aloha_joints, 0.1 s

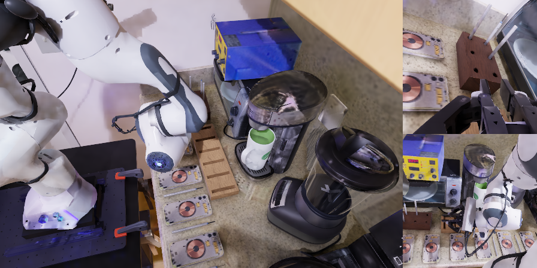R joints -32 7 34 -155 105 124 -11, 431 195 116, 36 85 -39, 88 -17 45, 17. Camera 324 -455 749, 15 65 -75, 97 -23 0
[-0.559, 0.120, 0.585, -2.705, 1.831, 2.172, -0.200, 0.20]

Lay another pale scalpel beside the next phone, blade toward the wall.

[-0.533, 0.471, 0.593, -2.534, 1.953, 2.038, -0.098, 0.20]
